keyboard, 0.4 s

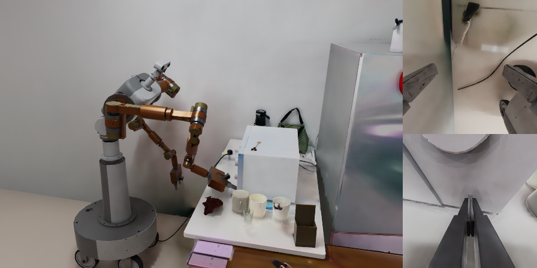R 177 911 1667, 89 46 -2, -2 0 -100, 0. L -182 1323 2449, 10 99 0, -21 2 -98, 84. Base. Camera 954, 0 34 94, 100 0 0

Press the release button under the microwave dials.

R> d6 f1 s1 j1
